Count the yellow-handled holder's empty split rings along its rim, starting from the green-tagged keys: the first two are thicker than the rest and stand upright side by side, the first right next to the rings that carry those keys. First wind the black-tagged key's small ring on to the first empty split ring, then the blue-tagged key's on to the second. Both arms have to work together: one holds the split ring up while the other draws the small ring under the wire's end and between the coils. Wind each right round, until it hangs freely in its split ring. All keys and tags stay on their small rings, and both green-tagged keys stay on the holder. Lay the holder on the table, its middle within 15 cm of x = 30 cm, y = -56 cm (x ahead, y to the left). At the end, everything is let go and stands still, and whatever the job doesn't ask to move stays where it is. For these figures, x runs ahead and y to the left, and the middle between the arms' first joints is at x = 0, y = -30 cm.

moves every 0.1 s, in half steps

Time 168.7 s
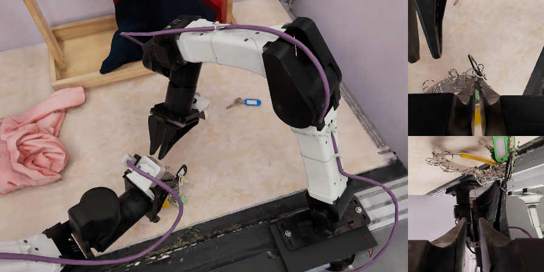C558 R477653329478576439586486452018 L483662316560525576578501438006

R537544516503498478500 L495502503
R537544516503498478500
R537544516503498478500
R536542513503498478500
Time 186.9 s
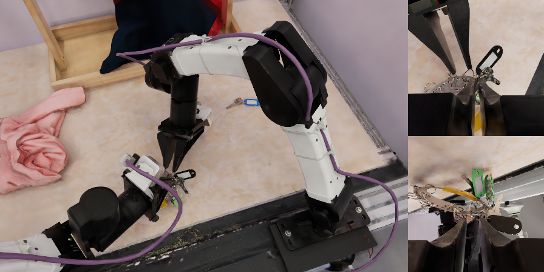C558 R483666327494579439591479464018 L482662316559525577579501439006

R499496496
R499496496
R499496496
R499496496
R499496496
R501500498508494501500
R501504503518490502500
R503508505529484503500
R503510509537480503500
R504508508534482505500
R506508508529484503500
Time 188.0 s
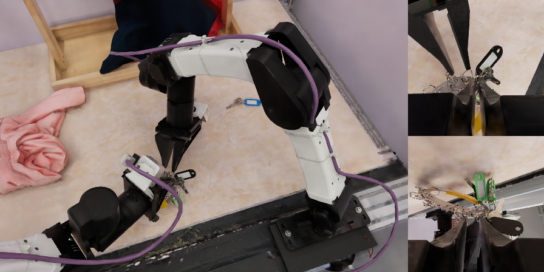C558 R482666328495585447593484466018 L482662316559525577579501439006

R508512507520488502500
R511512506515492500500
R510510503513492500500
R510508501511492499500
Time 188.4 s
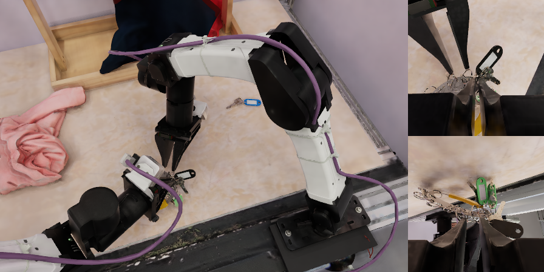C558 R483666329496587450593486467018 L482662316559525577579501439006

R510508501511492499500
R508506501508494501500
R506502500506494500500
R504500499
